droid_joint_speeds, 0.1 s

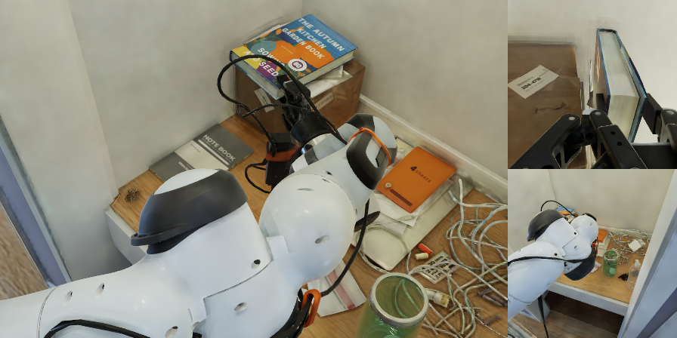R joints -29 69 50 -88 72 125 -53, 709 334 204, 20 97 12, -3 -12 99, 39. Camera 169 -361 915, 38 56 -74, 83 -56 0

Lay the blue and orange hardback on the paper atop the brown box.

[-0.01, -0.01, 0.00, -0.02, 0.03, 0.02, -0.03, 0.30]
